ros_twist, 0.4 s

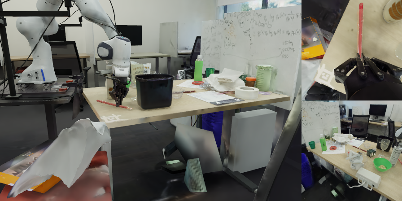R 456 -351 15, -9 9 -99, 69 72 0, 11. Camera 451 -1581 382, 14 95 -27, 99 -14 0

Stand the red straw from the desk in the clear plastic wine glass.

twist: {linear: {x: 0.000, y: 0.000, z: 0.067}, angular: {x: 0.00, y: 0.00, z: 0.00}}
gripper: {position: 0.010}
